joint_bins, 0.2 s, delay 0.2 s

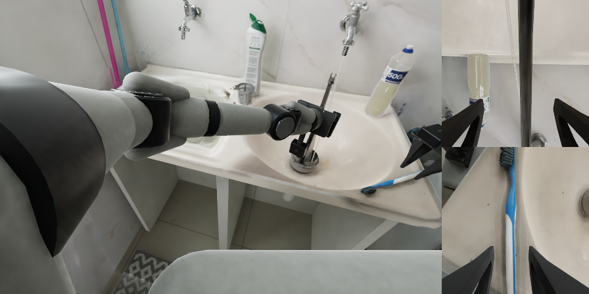R joints -13 103 -20 -103 24 -33 -75, 383 -382 48, -13 44 -89, 96 28 1, 34. L joints -61 3 -81 -75 -104 -1 -25, 574 -222 62, 69 -60 -41, 65 76 -4, 67. Torso joints 617. Base. Camera 62 61 457, 70 1 -72, 0 -100 -1

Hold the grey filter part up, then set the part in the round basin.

126 129 128 128 130 128 126 98 126 132 127 122 129 129 126 198 128 128 128 128
